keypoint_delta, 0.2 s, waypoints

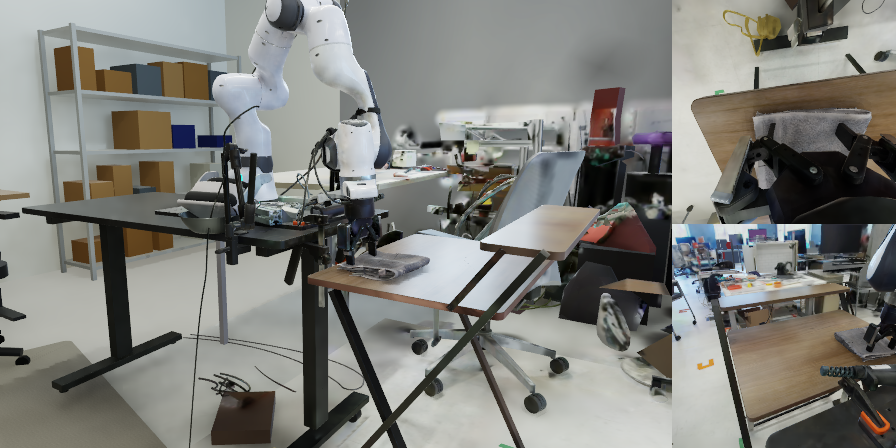R 67 306 1216, 6 100 3, 62 -6 78, 89. Camera 320, 0 17 99, 100 0 0

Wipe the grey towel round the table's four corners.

R475505467495500504492500507
